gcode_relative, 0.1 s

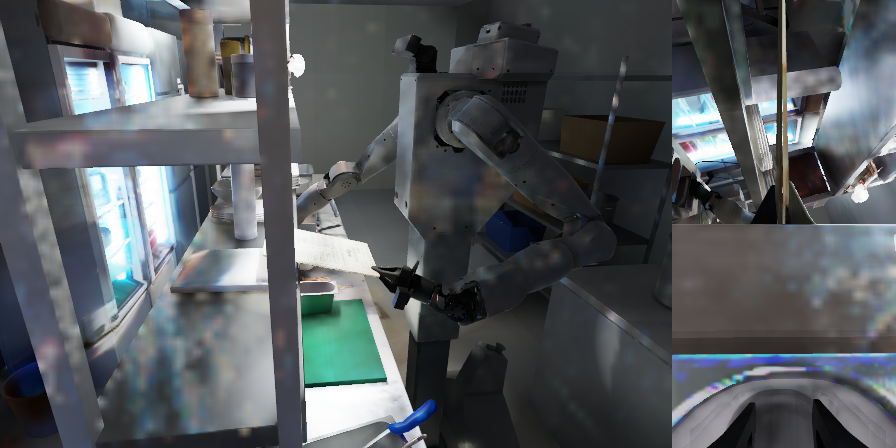R 718 -552 48, 71 0 -70, 0 -100 0, 31. L 291 367 413, 85 -47 23, -25 2 97, 5. Camera 472 1241 856, -9 -94 -34, -100 10 0

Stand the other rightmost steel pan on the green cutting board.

T1 G91 G1 X0.7 Y0.1 Z2.1 A0.0 B0.4 C-0.2 S70.2
T2 G91 G1 X0.0 Y0.0 Z0.0 A0.0 B0.0 C0.0 S0.0
